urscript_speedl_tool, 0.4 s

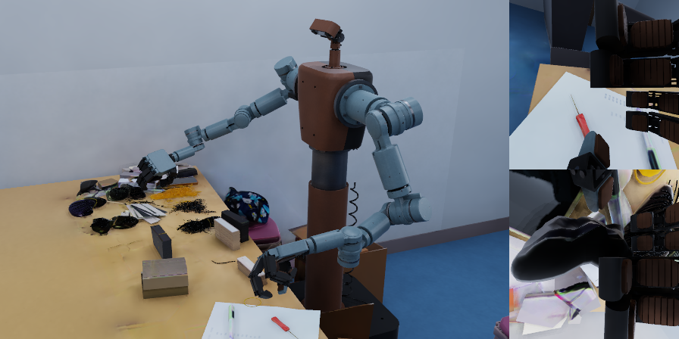R -452 867 2166, -33 88 34, 89 17 42, 43, tips -72 -73 108, -80 -124 116, -58 -138 114, -14 -80 59, 5 -92 53. L 54 801 1226, 20 84 -51, -75 -20 -63, 37, tips -73 78 105, -76 124 112, -53 136 111, -12 83 61, 8 91 52. Camera 893, 0 34 94, 100 0 0

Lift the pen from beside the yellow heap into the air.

speedl(in_tool([-0.004, 0.010, 0.007, 0.04, 0.27, -0.06]), a=5) # right
rq_move(198) # right
set_thumb([0.000, -0.009, -0.008]) # right
set_index([0.010, 0.021, -0.007]) # right
set_middle([0.009, 0.022, -0.006]) # right
set_ring([0.000, 0.000, 0.000]) # right
set_little([0.000, 0.000, 0.000]) # right
speedl(in_tool([0.000, 0.000, 0.000, 0.00, 0.00, 0.00]), a=5) # left
rq_move(189) # left
set_thumb([0.000, 0.000, 0.000]) # left
set_index([0.000, 0.000, 0.000]) # left
set_middle([0.000, 0.000, 0.000]) # left
set_ring([0.000, 0.000, 0.000]) # left
set_little([0.000, 0.000, 0.000]) # left
